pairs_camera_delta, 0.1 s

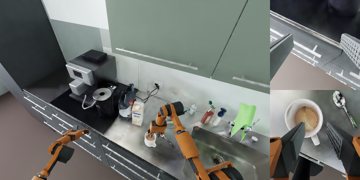R 132 299 847, 0 62 79, 100 -1 1, 36. L -373 276 920, 2 2 100, 100 -2 -2, 73. Base. Camera 1098, 0 -75 -66

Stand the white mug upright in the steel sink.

R: position x=+3 y=+3 z=+4 rotation rx=-0.2 ry=+0.1 rz=+0.1 grip=+2 | L: position x=+0 y=+0 z=+0 | base forward=+0 left=+0 turn_left=+0.0
